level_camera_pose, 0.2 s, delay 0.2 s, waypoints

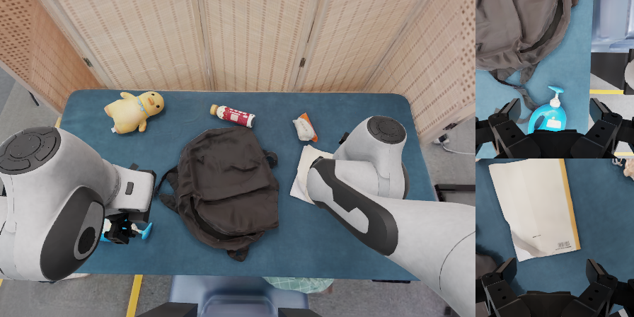R 274 742 238, 0 100 0, 83 0 -55, 85. L -233 586 118, 1 100 -2, -4 -2 -100, 85. Camera 883, 0 92 39, 100 0 0
R569686309500600500583500445085 L442646279501600498496498400085

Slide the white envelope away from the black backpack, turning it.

R569693316500600500591500458085
